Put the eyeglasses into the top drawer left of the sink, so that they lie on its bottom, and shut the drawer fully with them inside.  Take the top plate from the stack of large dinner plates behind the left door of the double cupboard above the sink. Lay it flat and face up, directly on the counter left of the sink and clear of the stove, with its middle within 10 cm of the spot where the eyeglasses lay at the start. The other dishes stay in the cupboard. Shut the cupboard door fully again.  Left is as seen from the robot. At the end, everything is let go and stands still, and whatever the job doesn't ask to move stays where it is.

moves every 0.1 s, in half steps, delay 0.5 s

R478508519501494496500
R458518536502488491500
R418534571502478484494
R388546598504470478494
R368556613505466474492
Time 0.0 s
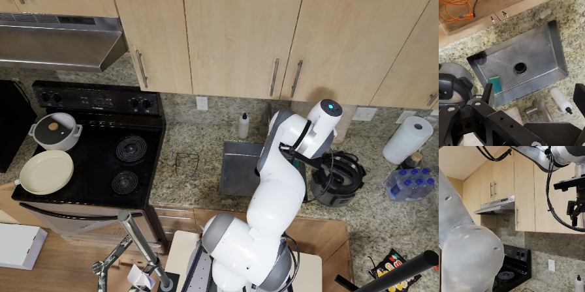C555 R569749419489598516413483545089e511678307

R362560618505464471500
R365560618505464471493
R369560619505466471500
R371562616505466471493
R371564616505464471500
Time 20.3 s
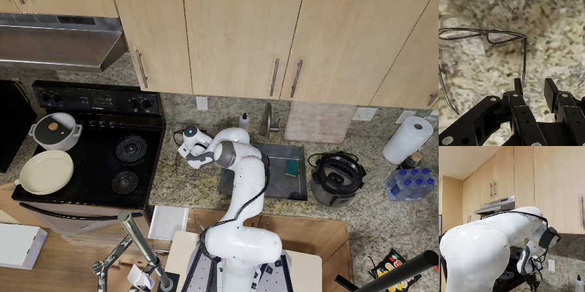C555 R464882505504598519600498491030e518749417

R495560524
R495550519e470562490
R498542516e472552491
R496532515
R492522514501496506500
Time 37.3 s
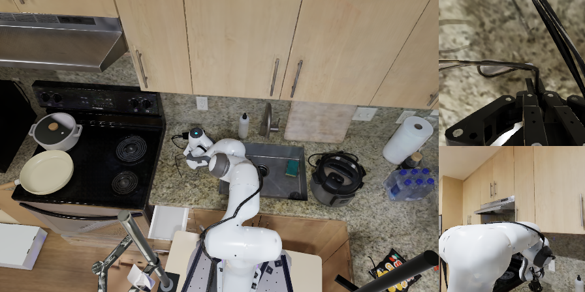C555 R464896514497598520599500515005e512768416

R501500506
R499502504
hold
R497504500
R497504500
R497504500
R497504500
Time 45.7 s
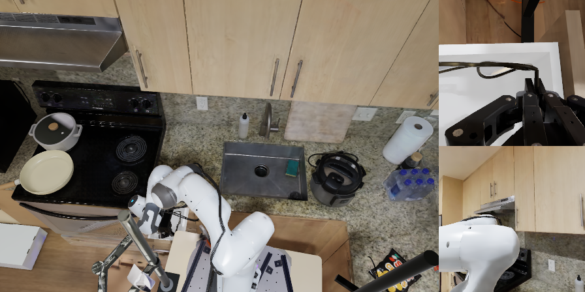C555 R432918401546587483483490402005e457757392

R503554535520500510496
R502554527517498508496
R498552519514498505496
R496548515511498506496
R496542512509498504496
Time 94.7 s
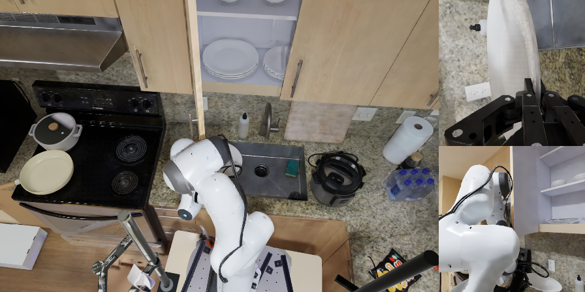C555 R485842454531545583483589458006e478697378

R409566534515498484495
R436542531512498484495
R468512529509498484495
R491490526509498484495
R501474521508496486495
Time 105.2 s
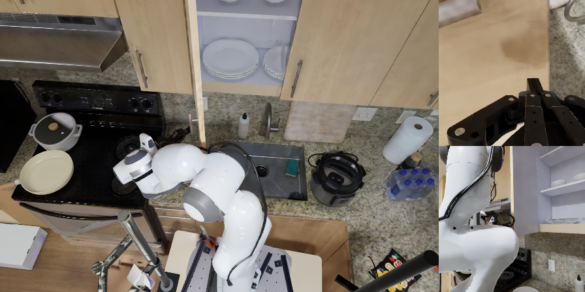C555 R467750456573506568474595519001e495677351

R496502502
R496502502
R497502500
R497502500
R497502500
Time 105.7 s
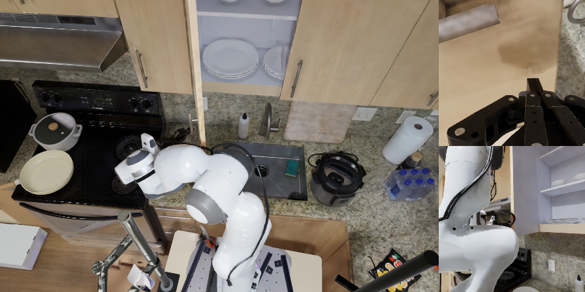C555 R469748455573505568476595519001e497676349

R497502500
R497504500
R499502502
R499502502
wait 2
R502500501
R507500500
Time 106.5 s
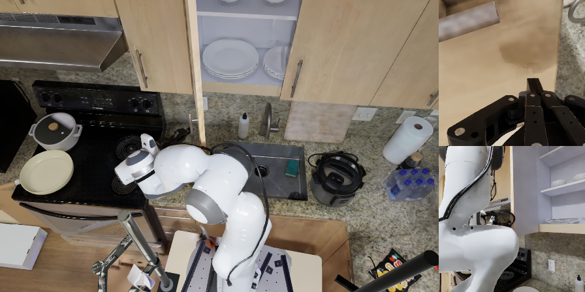C555 R469748455573505568476595519001e496676349

R517500501
R526500502
R536500500
R544500498
R558500499
R568498499499496502500
R591500506498494503500
R610502514496494505500
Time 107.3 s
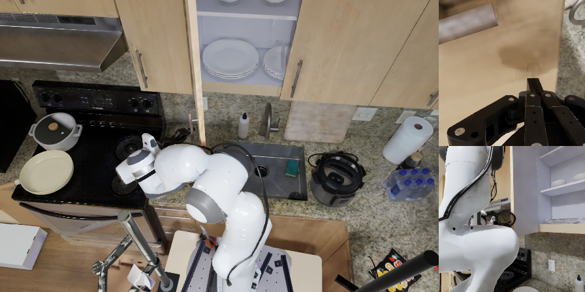C555 R471748456574505567477595519001e497676349

R621504522496494505500
R628504527495494506500
R624506532494494505500
R616508536494492505500
R608508543494492505500
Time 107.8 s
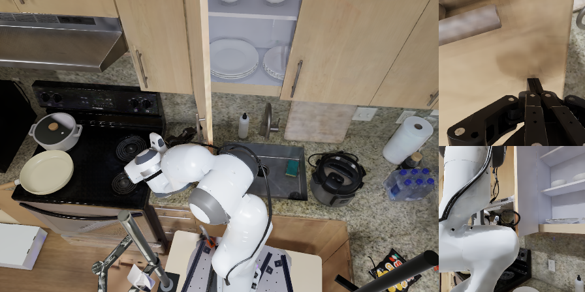C555 R479748457574502567480596519001e500675348

R599510548492492504500
R593510556492492504500
R588510562493492502500
R582510570493494502500
R576510578493494502500
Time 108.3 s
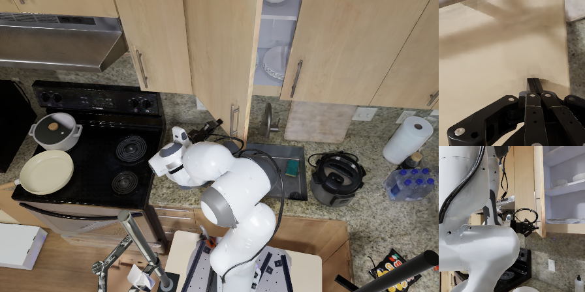C555 R501747465573502568480596519001e510673344

R565512590492494504500
R558514599492494501500
R548514599492496501500
R540514596493496500500
R529514590494496501500
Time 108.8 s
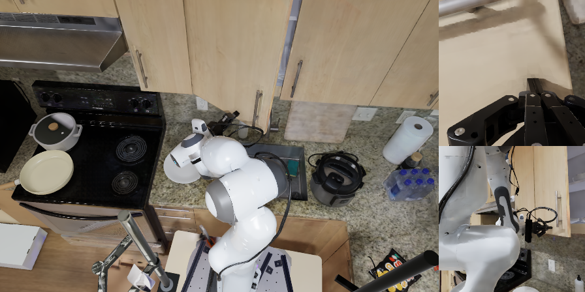C555 R519747476571502570481597517001e514673345

R523514585494496501500
R515514572493496502500
R513514563495496504500
R508512552495496504500
R506510545496496502500
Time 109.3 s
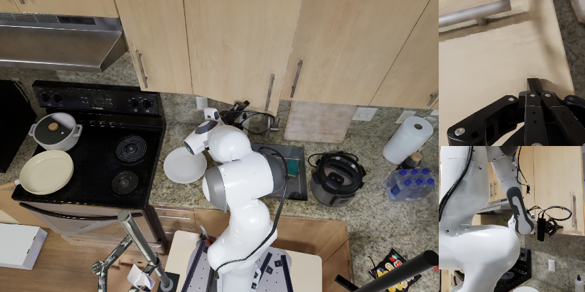C555 R530747491570502571482597515001e512674352

R504508538496496502500
R503508535496496502500
R504508528495496504500
R503508522495496504500
R502508517495496504500
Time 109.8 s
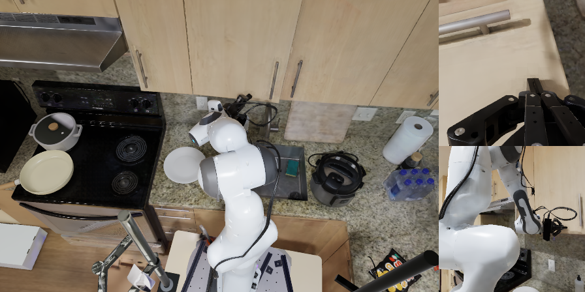C555 R533747502570502571483598514001e509676360

R500508513496496505500
R500508510496496505500
R498508509496496505500
R500508507496496505500
R501504506
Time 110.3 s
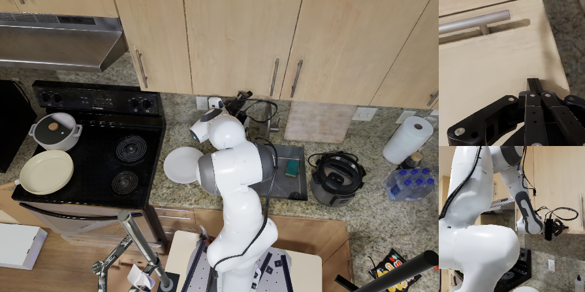C555 R534747506570502571483598513001e508678363

R500504507
R500502507
R500502507
R490502497
R481500488
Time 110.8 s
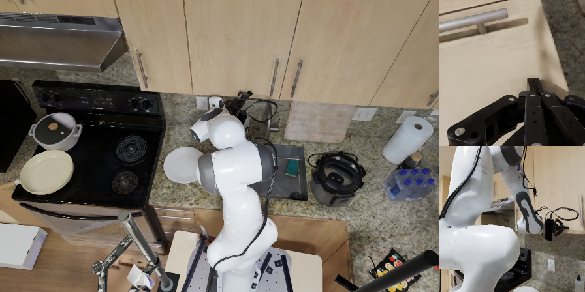C555 R534748507570503572482598513001e507678364

R464500465499498502517
R445498443499498502517
R433496416499498502540
R431492392499502502539
R437492384499504502540
R444490382499504502540
R461492400499504502540
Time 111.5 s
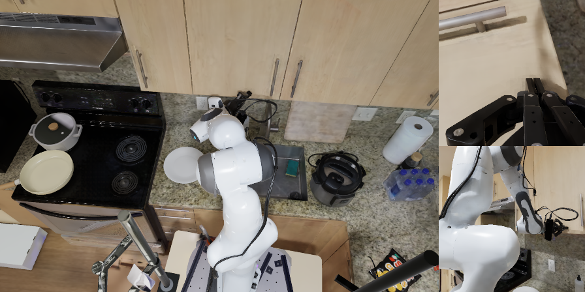C555 R532748506569504573482598512008e508678363

R476492416499504502540
R492494438499504502535
R500496454499504502526
R504498465497506500518
R503498470497506500509
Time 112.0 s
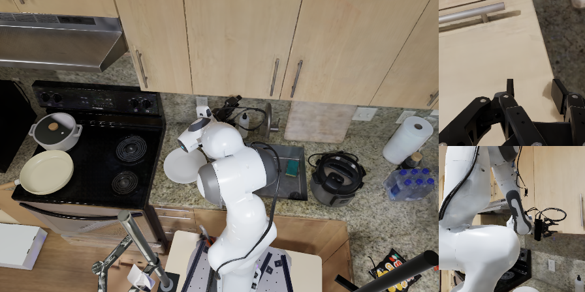C555 R519748494567504574482598512050e509675356

R502498471
R502498471
R499496474
R499496482
R501498488
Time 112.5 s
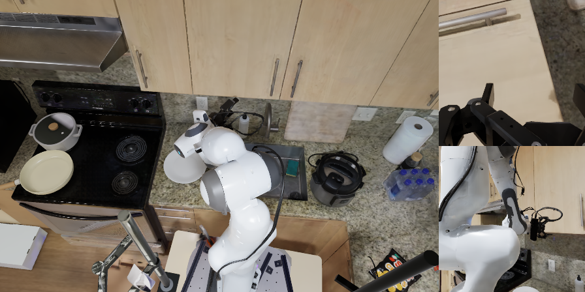C555 R517748489567504574481598511089e511674351

R501498496
hold
hold
R499502504
R499502504
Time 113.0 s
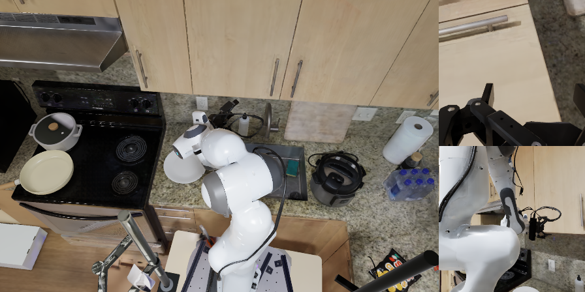C555 R517747486569505572481598511089e511674350

R499502504
R499502504
R499502504
R499502504
R499502504
R499502504
R499502504
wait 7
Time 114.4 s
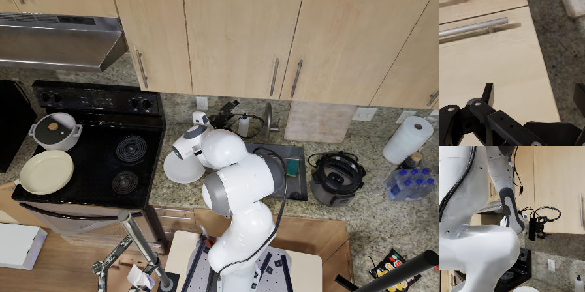C555 R517747485569505572481598511089e512673349

hold
hold
hold
hold
hold
hold
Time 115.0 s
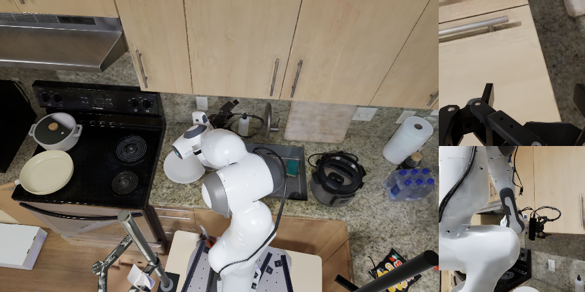C555 R517747485569505572481598511089e511674349

hold
hold
hold
hold
hold
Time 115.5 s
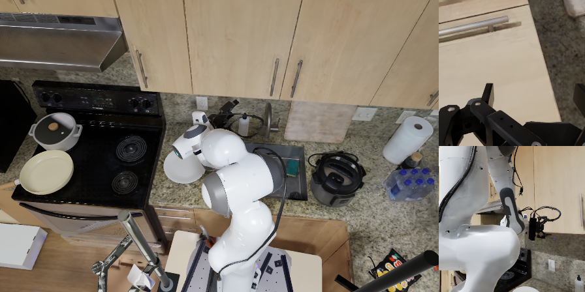C555 R517747485569505572481598511089e511674349

done
